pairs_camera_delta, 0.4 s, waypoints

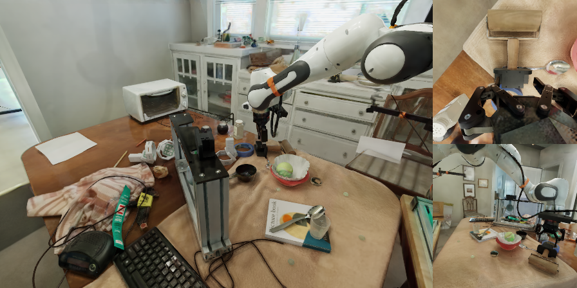R 219 -6 1014, 12 86 50, 1 50 -87, 81. Camera 573, -1 -86 -51

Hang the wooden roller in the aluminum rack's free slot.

position x=-4 y=+17 z=+16 rotation rx=+0.4 ry=-0.4 rz=+0.2 grip=+1
